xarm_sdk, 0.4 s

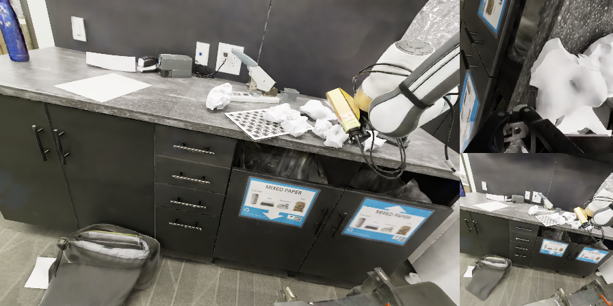R 621 -206 54, 45 -24 -86, 89 10 44, 64. Camera 28 361 347, 81 -25 -53, -19 -97 17
arm.set_servo_cartesian([621.5, -206.4, 53.7, 152.7, 14.9, 88.7])
arm.set_gripper_position(619)

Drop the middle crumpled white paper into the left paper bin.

arm.set_servo_cartesian([631.5, -208.2, 49.1, 152.3, 15.0, 89.2])
arm.set_gripper_position(90)
